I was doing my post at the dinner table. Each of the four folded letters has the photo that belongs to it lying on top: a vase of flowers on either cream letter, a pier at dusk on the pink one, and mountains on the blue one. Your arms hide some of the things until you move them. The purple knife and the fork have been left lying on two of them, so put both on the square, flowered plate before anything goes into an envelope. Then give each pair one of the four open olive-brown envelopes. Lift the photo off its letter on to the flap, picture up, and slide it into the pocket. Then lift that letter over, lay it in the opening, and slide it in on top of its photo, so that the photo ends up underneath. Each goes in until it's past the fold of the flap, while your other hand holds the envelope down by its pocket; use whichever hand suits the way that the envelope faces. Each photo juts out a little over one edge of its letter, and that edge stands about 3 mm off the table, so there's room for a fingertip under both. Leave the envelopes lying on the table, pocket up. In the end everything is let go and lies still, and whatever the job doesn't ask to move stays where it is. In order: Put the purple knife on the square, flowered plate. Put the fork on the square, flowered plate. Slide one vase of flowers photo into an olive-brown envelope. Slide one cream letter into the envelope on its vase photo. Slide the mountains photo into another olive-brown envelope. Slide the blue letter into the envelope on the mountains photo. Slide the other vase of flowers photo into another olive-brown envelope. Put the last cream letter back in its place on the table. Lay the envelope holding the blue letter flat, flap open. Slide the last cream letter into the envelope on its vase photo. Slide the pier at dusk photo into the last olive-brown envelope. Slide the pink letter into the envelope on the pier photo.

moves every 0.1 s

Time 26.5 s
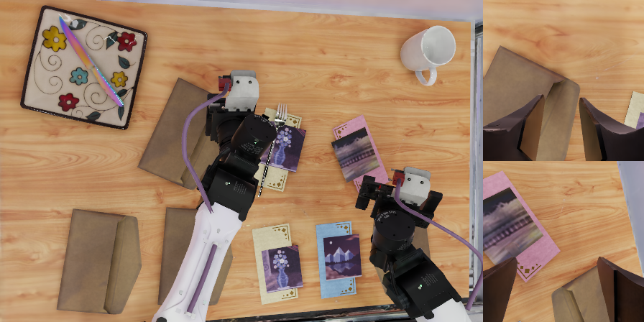C600 R614679232545551573587455479086 L529692271501563577600498500038

L590481494516523498500
L585490495515522498504
L580501496514520498504
L555519504510513498500
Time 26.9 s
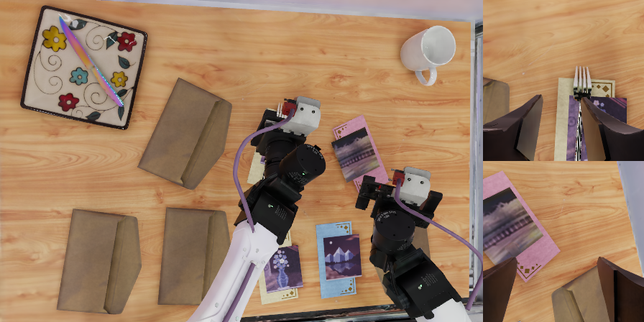C600 R614679232545551573587455479086 L555690265519556581598499478042

L531532509507507498500
L512526513506502498500
L503516513505501498500
L501507512505500499500
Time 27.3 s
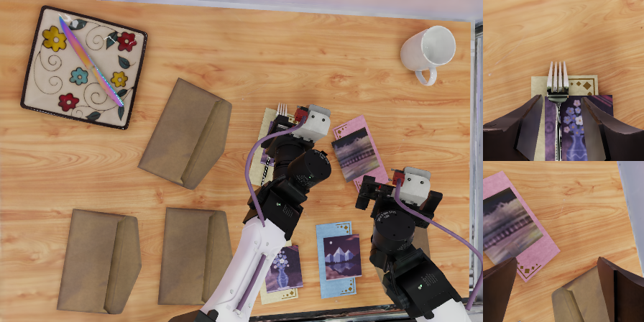C600 R614679232545551573587455479086 L561698264523555580596499473042

L500504513505500499500
L500504512504500499500
L499505512504500499500
L498506511503500499500
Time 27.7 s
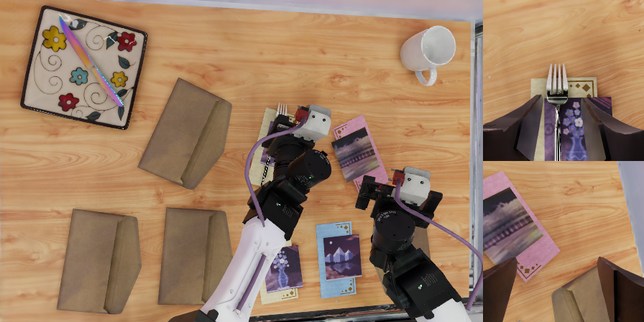C600 R614679232545551573587455479086 L561697265524554581596498473042

L499506511503500500500
L499506509
L498504508
L499498506
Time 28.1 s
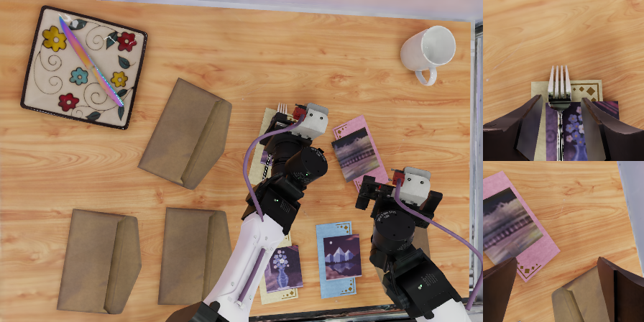C600 R614679232545551573587455479086 L560701266523554581596500473042

L500493504
L502492503
L502494501
L502494500
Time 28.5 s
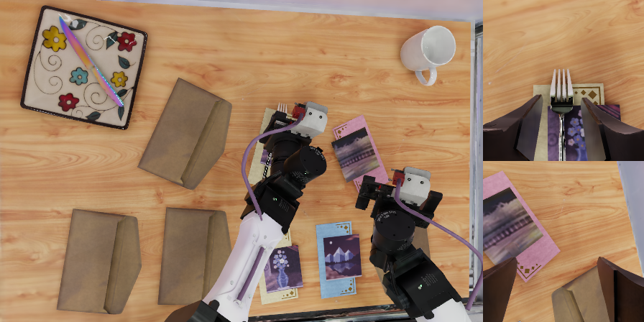C600 R614679232545551573587455479086 L560700267523553582596500473042

L502495500
L502495500
L501495500
L501496500
L500497499
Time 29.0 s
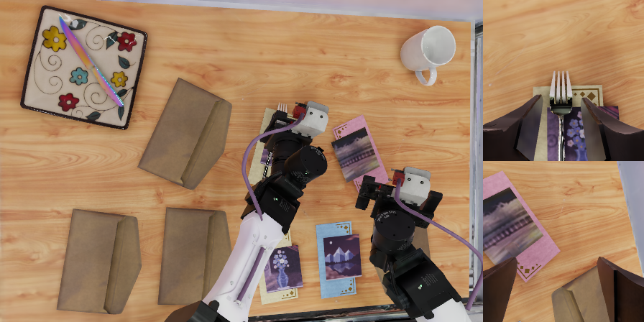C600 R614679232545551573587455479086 L560700267523552582596499473042

L500498499
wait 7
L499505500501499499500
L499511500502498498500
L499516500
L499521499501499499500
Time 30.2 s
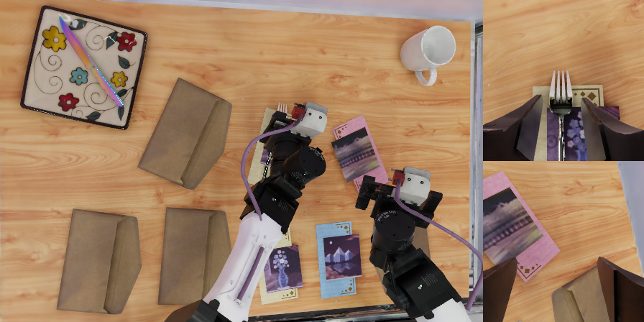C600 R614679232545551573587455479086 L560701267524551582596499473042

L498520500
L499520500
L498520499
L498521498
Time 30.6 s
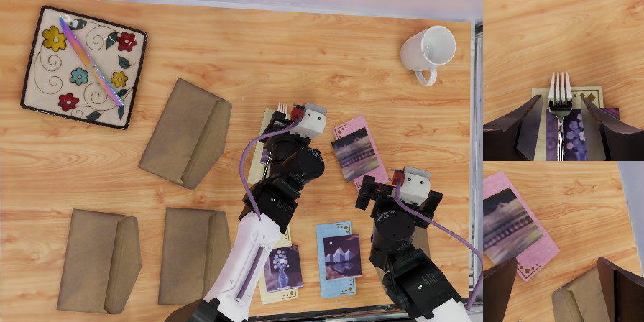C600 R614679232545551573587455479086 L561701267524550583596498473042

L498520498
L498520498
L497520499
L497520499
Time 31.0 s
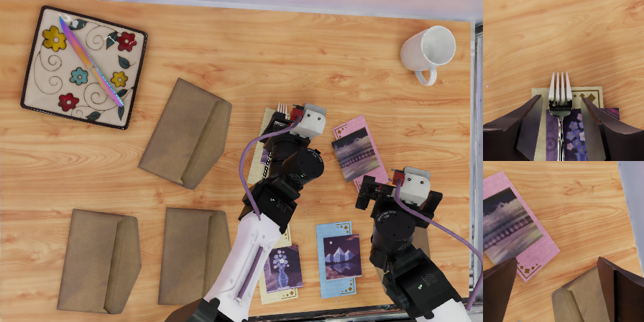C600 R614679232545551573587455479086 L561701267524549583596498473042

L497520499
L498517498
L498510499
hold
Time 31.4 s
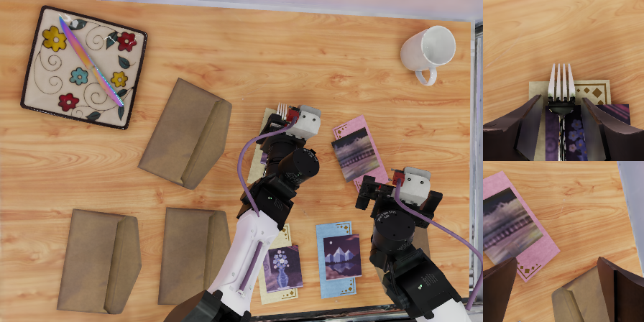C600 R614679232545551573587455479086 L560707267524551583596499473042

L500496501
L500497501
L499497501
L499497501
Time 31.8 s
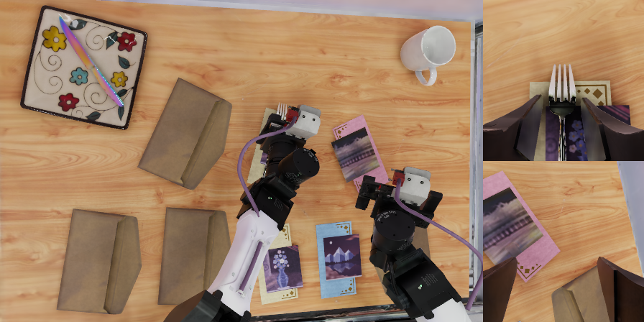C600 R614679232545551573587455479086 L560706267523551583597499474042

L500497501
L501497500
L501497500
L500497500
L500497501
L500497501499500500460
L500497500499500500460
L501497500499500500470
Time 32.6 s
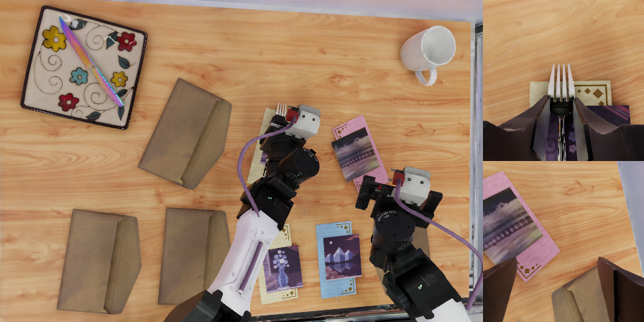C600 R614679232545551573587455479086 L560706267523551583597499474025

L501497500500500500476
L501497500500500500476
L501497501500500500476
L500491500
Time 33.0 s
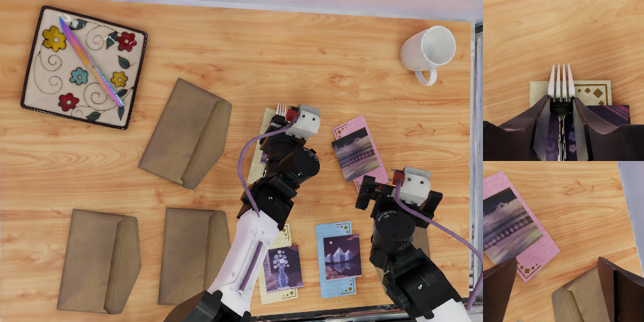C600 R614679232545551573587455479086 L560706267523552582597499474025

L500486500
L499470499
L498454498499500500490
L481439505500496500490
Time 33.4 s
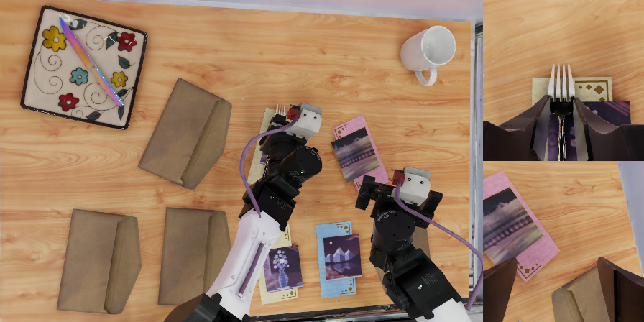C600 R614679232545551573587455479086 L559704266521555581597500474025

L467425513503493498490
L443436523505488497490
L422455530505484497490
L410478531503481498490
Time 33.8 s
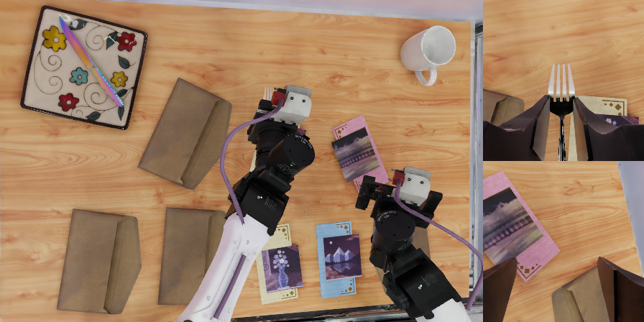C600 R614679232545551573587455479086 L544686274514551585599498485025

L407497526500481500490
L411503522499482500490
L415498522501483500490
L416494522502483500490
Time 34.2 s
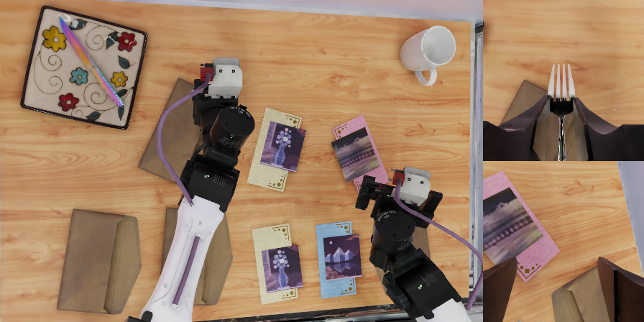C600 R614679232545551573587455479086 L514689282496553585600499506025

L415493522502483500490
L414494523502482500490
L415494524501482500490
L416495527501482500490
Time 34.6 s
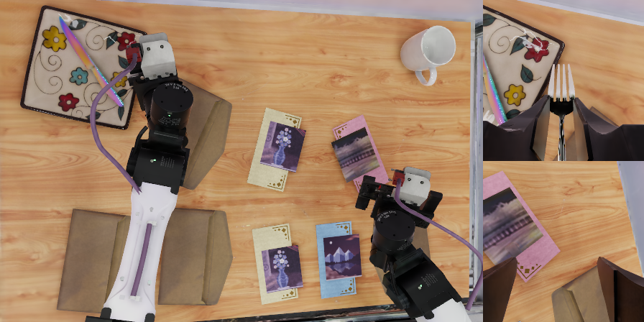C600 R614679232545551573587455479086 L487685290480552583597498525025

L416504527499482501490
L416516523497482501490
L416521521495482501490
L420521522497483500490
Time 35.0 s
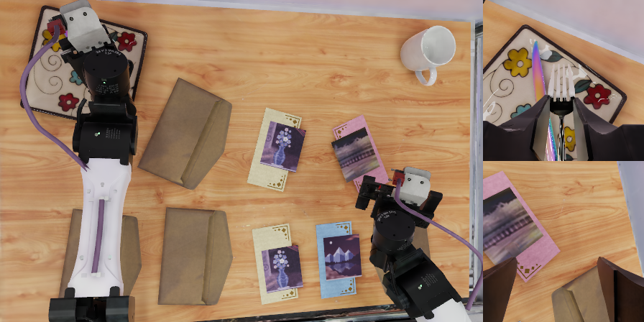C600 R614679232545551573587455479086 L459685299464551578590498543025

L425518524499484500490
L448528517500489500490
L470539510500494500490
L491545501498498500490
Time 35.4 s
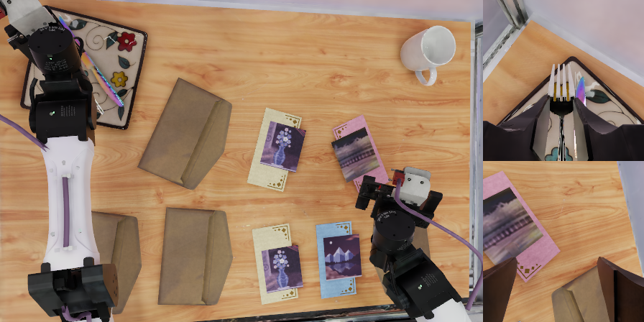C600 R614679232545551573587455479086 L440690303454550573584497555025

L503542502
L505537502499501500490
L505534502
L505526503
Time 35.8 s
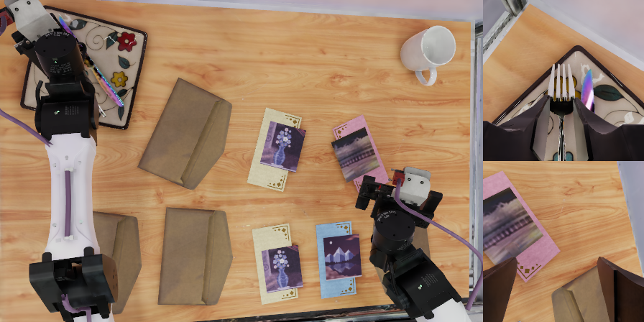C600 R614679232545551573587455479086 L440698303454552572584499555025

L505521502
L505515503
L505513503
L505514502
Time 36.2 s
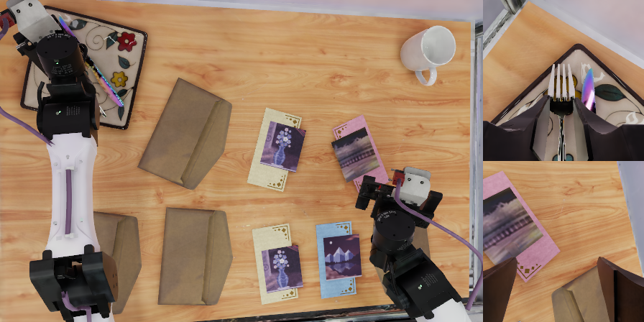C600 R614679232545551573587455479086 L440699303454551572584498555025

L505514502
L505514501
L505511501
L504506501
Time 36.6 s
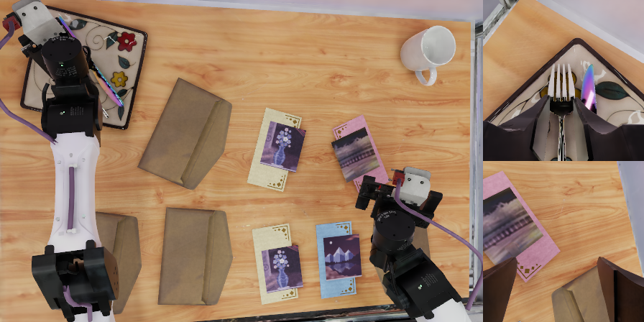C600 R614679232545551573587455479086 L441702303454551573584498554025

L502500501
hold
hold
hold
R489508501494496513492 L499499500499500500515
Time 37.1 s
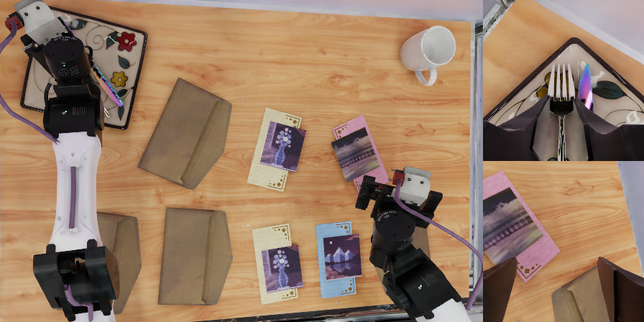C600 R614679232545551573587455479085 L442702304454551573584498554025

R478516501488492525492 L499499500499500500515
R470517505484490536486 L500485499501500500514
R467513509483490541491 L500471498
R465513510482490543485 L503454495499503500500
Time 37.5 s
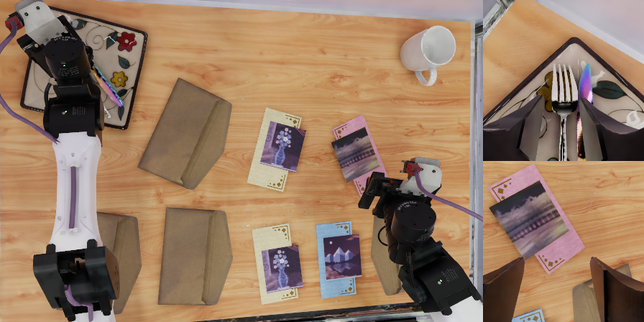C600 R610681234524567570597479487070 L442703303454552572584499554039

R462517507481488543491 L506438492496506500500
R461519504480488543485 L527433478494518500492
R461516504480487544491 L548434463493530500492
R460511506481488545485 L566452442489538499485
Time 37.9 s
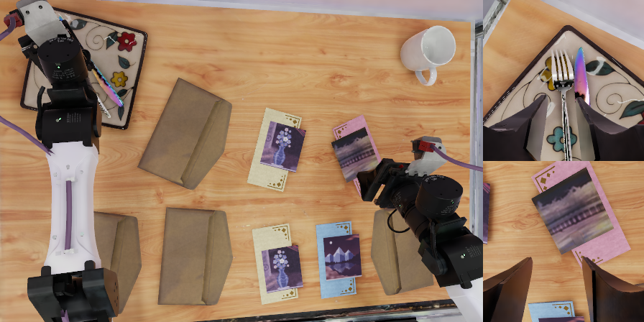C600 R603686237492581559599514494053 L447693296464558573590502543030

R461508507482488545490 L577468435488543499491
R461506506482488545485 L580485434486545498485
R461503505482487546491 L579499432484545498491
R462501505483488546485 L576501431484544498487
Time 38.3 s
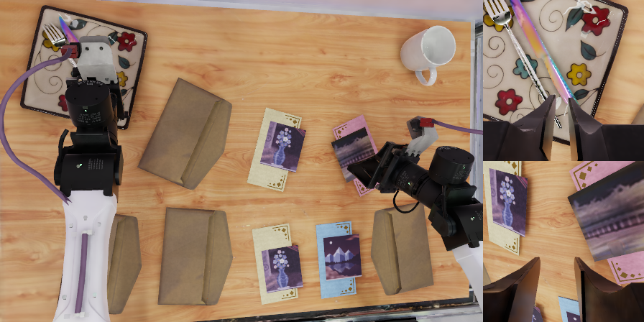C600 R596690241459580544588548495037 L469691277494570572600503505014

R464498505483488547490 L575499428485544498493
R465498506484488546485 L570499435488540498488
R466496509485489546491 L564501442490536497494
R467504510488490541489 L543512460494525498500
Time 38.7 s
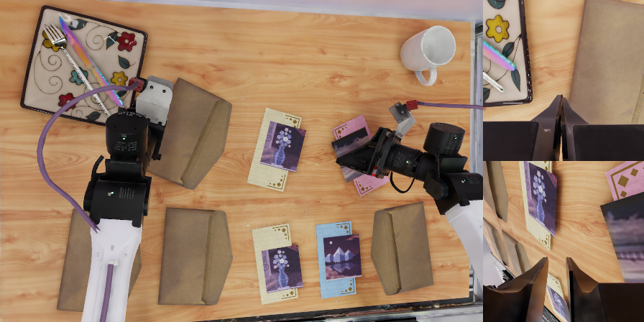C600 R589695245430565529566575490020 L490693261519578560595500470000

R468511511490492536494 L523523474496515498500
R471516510495494525500 L508519484497508499500
R474518509498496516500 L503508493500504499500
R476513507500497509500 L504499499501504498500
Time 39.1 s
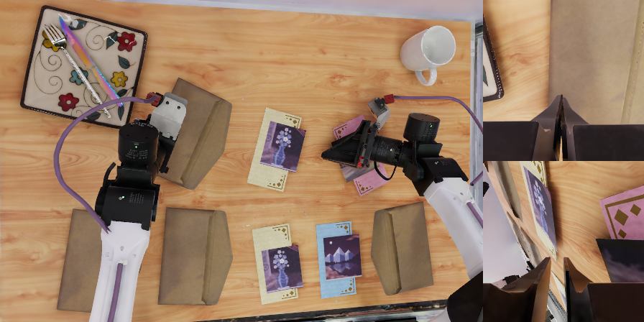C600 R584704248419554524552584484016 L493700255523580555593499463000

R475512503500496505500 L504499498501503498500
R476511500498496503500 L503499497500503498500
R480511499497496502500 L503500496500503498500
R487506500497497502500 L503499496499503498500
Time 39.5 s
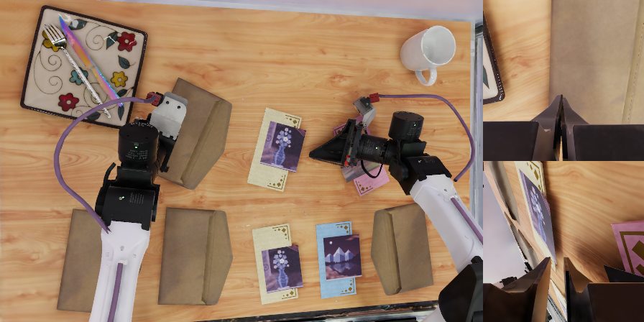C600 R578707247419554522552584485016 L493700256523580556593499463000

R492501502499498503500 L503499496499503498500
R495498502499498503500 L502498496499503499500
R495499501499498503500 L501499496
R495499500499498503500 L500499497
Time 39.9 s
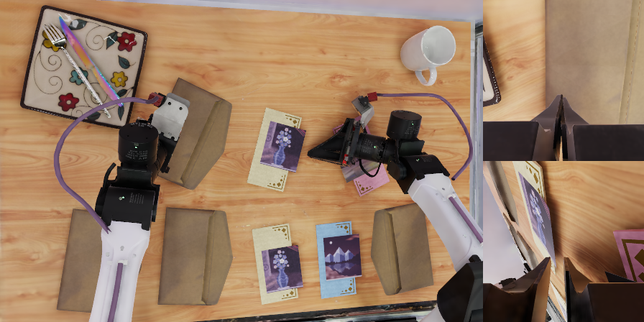C600 R577707248419555522553584485016 L494700256525579555592498461000

R495499500499498503500 L500499497
R495499499499498503500 L499499497
R495499498498498503500 L499499497
R495498497498498503500 L499499498
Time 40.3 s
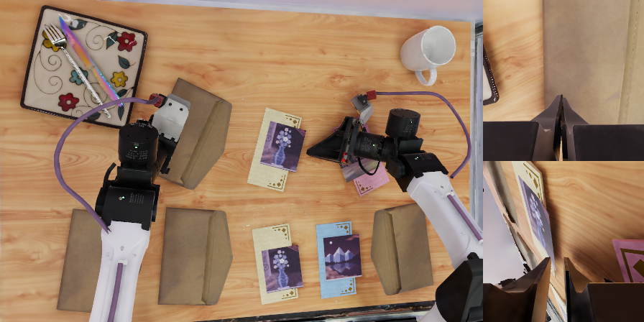C600 R577708249419554522552584485016 L494700255526580554592498460000

R496497497499499503500 L500498499
R498497496 L500498500
R500498497 L499497500
R500499497 L499497501
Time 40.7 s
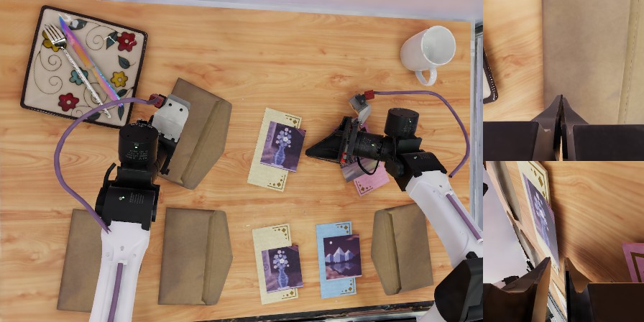C600 R576707249417553520550585485016 L494700255526580554592497460000

R501500498 L499497501
R501501498 L500497501
R501501498 L500497501
L500497501
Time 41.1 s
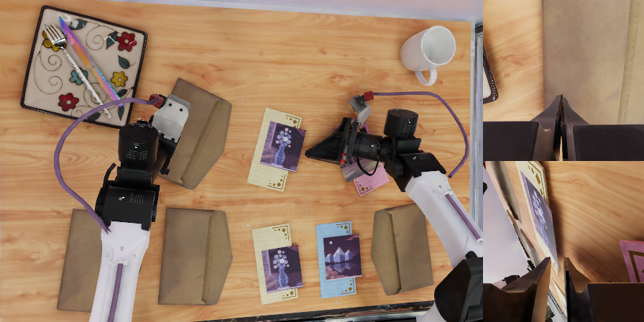C600 R576708248417553520550585484016 L494700255526580554592497460000

L499498501
R501497502
R501497502
R501497502
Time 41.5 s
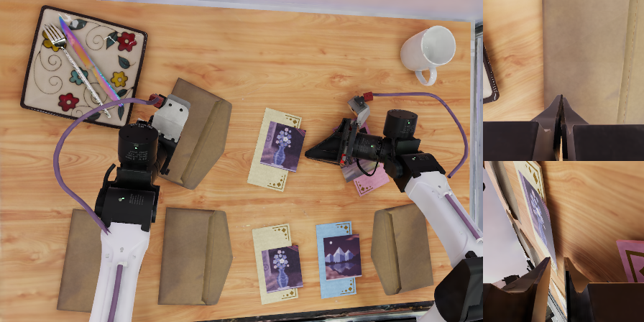C600 R576708248417552520550585484016 L494700255526580554592497460000

R501497501
R500504502503499500500
R500511502505498500500
R491511503504498500500
R484511503502498500500
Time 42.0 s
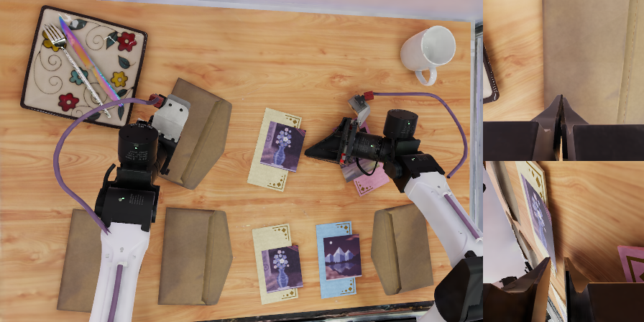C600 R575708249417551522550586487016 L494700255526580554592497460000

R484506501
R486502500
R493503501
R499503503
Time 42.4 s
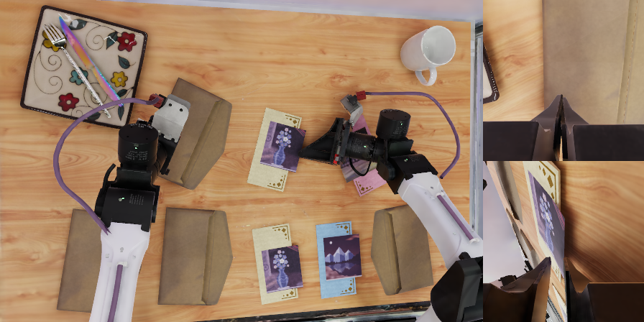C600 R572708248416551520550586489016 L494700255526580554592498460000

R500504504
R500504504
R500504504
R500504504
R500504504
R500504503
R500505502
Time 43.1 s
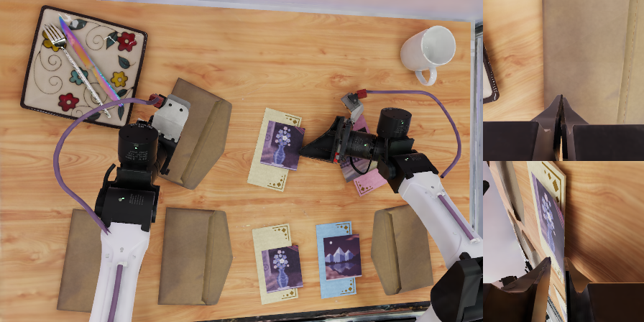C600 R571707249416550521549586489016 L494700255526580554592498460000

R501506500
R501506499
R501503499
hold
